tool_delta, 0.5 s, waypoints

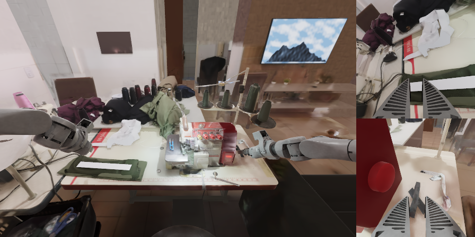R 384 608 645, -20 70 69, 96 0 28, 40. L -457 489 541, -31 73 60, 89 44 -8, 29. Base. Camera 645, 0 51 86, 100 1 0

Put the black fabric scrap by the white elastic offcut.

R498502510499500500496 L500500500500500500501 B500500500
